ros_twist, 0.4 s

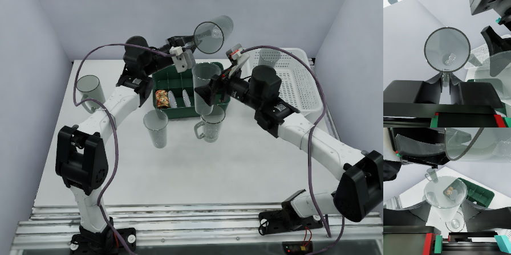R 366 -61 311, 72 69 -7, 68 -72 -14, 79. L 454 -44 401, 29 -94 19, -53 -33 -78, 13. Camera -181 50 928, 53 -7 -84, -12 -99 1

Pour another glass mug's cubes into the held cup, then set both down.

right_twist: {linear: {x: -0.006, y: -0.020, z: 0.012}, angular: {x: 0.00, y: 0.00, z: 0.00}}
right_gripper: {position: 0.076}
left_twist: {linear: {x: -0.006, y: -0.003, z: 0.014}, angular: {x: 0.15, y: -0.55, z: 0.02}}
left_gripper: {position: 0.000}
